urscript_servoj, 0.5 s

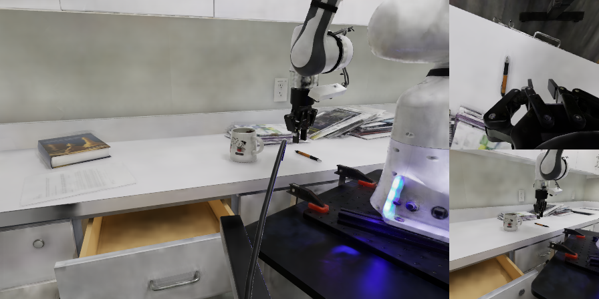R joints -40 7 16 -155 -21 164 -4, 393 -159 95, 4 -8 -100, 2 100 -8, 36. Camera -166 613 334, 74 -60 -29, -63 -78 0
servoj([-0.6918, 0.1190, 0.2708, -2.6978, -0.3602, 2.8701, -0.0785])
rq_move(152)

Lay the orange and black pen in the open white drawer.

servoj([-0.7846, 0.2225, 0.2712, -2.5314, -0.2286, 2.7694, -0.1659])
rq_move(150)
